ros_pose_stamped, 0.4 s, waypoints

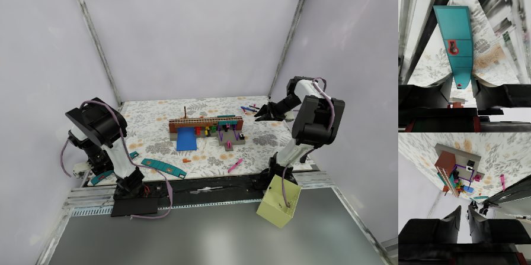R 240 -268 199, 31 46 -83, -93 -2 -36, 18. L 145 453 13, 0 -1 -100, 72 70 -1, 49. Camera -381 67 707, 73 -6 -69, -8 -100 0
right_pose: {position: {x: 0.2401, y: -0.2684, z: 0.1988}, orientation: {x: -0.712, y: 0.639, z: 0.039, w: 0.287}}
right_gripper: {position: 0.0184}
left_pose: {position: {x: 0.1454, y: 0.4529, z: 0.0134}, orientation: {x: 0.389, y: 0.921, z: -0.006, w: 0.001}}
left_gripper: {position: 0.0487}

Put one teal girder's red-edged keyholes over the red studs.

right_pose: {position: {x: 0.2644, y: -0.2334, z: 0.2249}, orientation: {x: -0.817, y: 0.455, z: -0.039, w: 0.352}}
right_gripper: {position: 0.0189}
left_pose: {position: {x: 0.1659, y: 0.4427, z: 0.0732}, orientation: {x: 0.397, y: 0.918, z: 0.001, w: 0.007}}
left_gripper: {position: 0.0064}
